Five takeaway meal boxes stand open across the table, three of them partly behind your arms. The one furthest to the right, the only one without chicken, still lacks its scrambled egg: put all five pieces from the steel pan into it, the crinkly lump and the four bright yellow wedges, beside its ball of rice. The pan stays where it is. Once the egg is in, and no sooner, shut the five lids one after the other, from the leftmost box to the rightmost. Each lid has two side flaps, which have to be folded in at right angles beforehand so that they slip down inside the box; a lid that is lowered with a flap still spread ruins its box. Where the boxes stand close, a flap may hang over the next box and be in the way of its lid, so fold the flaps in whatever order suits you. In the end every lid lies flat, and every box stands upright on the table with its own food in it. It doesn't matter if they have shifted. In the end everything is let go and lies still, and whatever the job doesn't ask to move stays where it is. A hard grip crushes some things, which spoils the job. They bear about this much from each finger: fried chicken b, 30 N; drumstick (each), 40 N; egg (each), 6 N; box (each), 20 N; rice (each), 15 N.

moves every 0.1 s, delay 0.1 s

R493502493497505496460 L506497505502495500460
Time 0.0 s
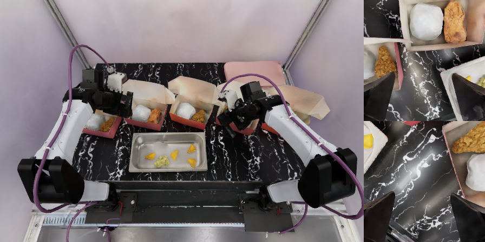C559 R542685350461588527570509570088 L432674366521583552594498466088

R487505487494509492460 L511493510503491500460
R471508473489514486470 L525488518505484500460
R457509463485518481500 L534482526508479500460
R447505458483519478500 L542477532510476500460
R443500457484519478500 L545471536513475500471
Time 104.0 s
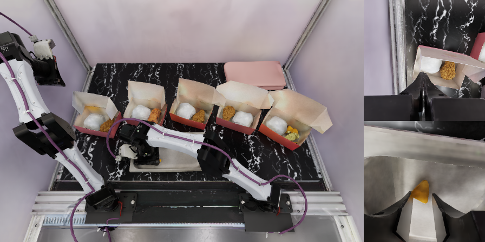C559 R465713320492599490486509599031 L378653387505583555600496497000

R551413522507531512500 L542514518496512510500
R561418529510539517500 L536520514495510508500
R558431536513544521500 L531516511497508508500
R565453538515546518500 L523508507499506506500
R570467538514547514500 L519506503499506503500
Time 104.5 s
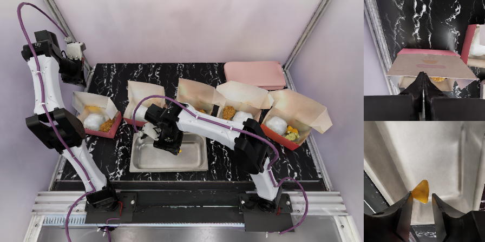C559 R491693329481598498528508596031 L395664391509589544599499483000

R575474536515547511500 L511497501502504503500
R579474535516547509500 L505492501503502503500
R582473532517547508500 L503491500503502503500
R583473529518547507500 L503487501504502503500
R585476525518547505500 L503486501504502503500
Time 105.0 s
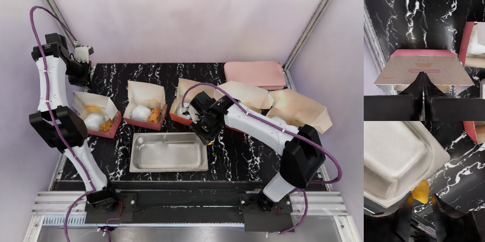C559 R524690340481597517576503565031 L397667391510590542598498481000

R587480521517547503500 L503486501504502503500
R589482517516547501500 L502487501504502503500
R590484514515547499500 L501487501504501502500
R591484510515546498500 L499489500503501502500
R592485508515545497500 L499494501
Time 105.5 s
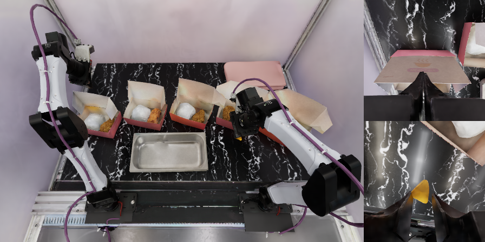C559 R559688346495594533599501512031 L398664391509589544598500480000

R593485507516545495500 L499498501
R594485508515545494500
R587488517515542493500
R582491526514539492500
R568499535512531491500 L500502500
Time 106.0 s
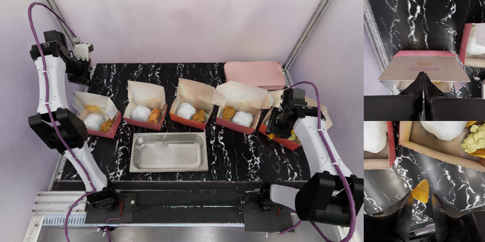C559 R594687348517592537590500457031 L397662392508589546598502480000

R559503541512525491500 L500503500
R544506540514517490500 L500503500
R534507535515511490500 L500503500
R524509528515507490500 L500503500
R518515518512506491500 L500504500
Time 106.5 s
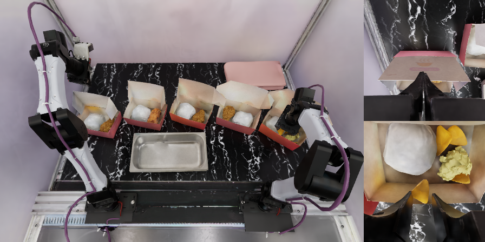C559 R607698357525590536582500442031 L397662392508588546598502480000

R513514507507505493500 L500504500
R511509500503505494500 L500504499
R509500498502505494500 L500504499
R508498497501504494500 L500504500
R508496496501504495500 L500504500
